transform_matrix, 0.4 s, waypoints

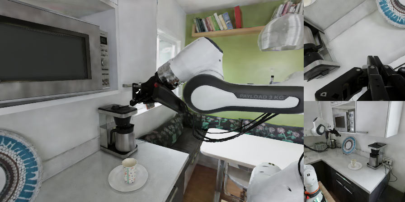R 475 160 490, 82 1 -58, 31 84 46, 0. Camera 113 601 613, 52 -83 -20, -85 -53 1
matrix: -0.489 0.307 0.817 0.475 0.549 0.836 0.014 0.160 -0.678 0.455 -0.577 0.490; gripper: 0.000

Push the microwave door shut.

matrix: -0.367 0.352 0.861 0.580 0.746 0.664 0.047 0.216 -0.555 0.660 -0.506 0.580
